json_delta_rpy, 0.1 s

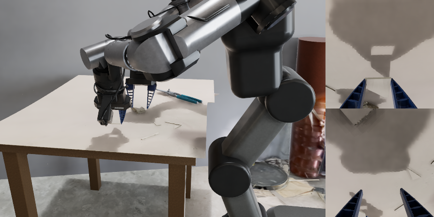R 354 -79 71, 0 37 -93, -100 0 0, 56. L 412 58 61, 2 -33 -94, 100 7 0, 35. Camera 113 1011 483, 13 -92 -36, -99 -14 0

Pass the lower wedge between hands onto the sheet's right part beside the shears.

{"left": {"position": {"x": -12.2, "y": -20.6, "z": -2.3}, "rotation": {"roll": -0.4, "pitch": 0.1, "yaw": -0.9}, "grip": 0.29}}
